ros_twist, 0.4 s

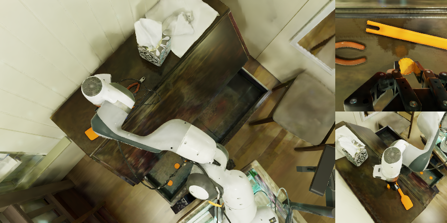R 754 146 436, 6 1 -100, -18 98 0, 30. Camera 408 80 1576, 14 -10 -98, -60 -80 0

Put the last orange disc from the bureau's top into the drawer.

twist: {linear: {x: -0.106, y: -0.091, z: 0.034}, angular: {x: -0.01, y: 0.00, z: 0.00}}
gripper: {position: 0.000}
